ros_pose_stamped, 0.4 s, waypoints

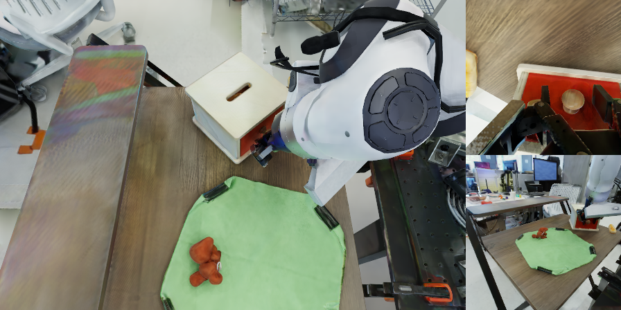R 554 -111 59, 24 -43 -87, 67 72 -17, 49. Camera 598 189 562, 4 -44 -89, -100 -8 -1
pose: {position: {x: 0.5543, y: -0.1110, z: 0.0590}, orientation: {x: 0.336, y: 0.907, z: -0.164, w: 0.195}}
gripper: {position: 0.0487}

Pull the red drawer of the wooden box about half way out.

pose: {position: {x: 0.5552, y: -0.1092, z: 0.0588}, orientation: {x: 0.336, y: 0.908, z: -0.158, w: 0.195}}
gripper: {position: 0.0485}
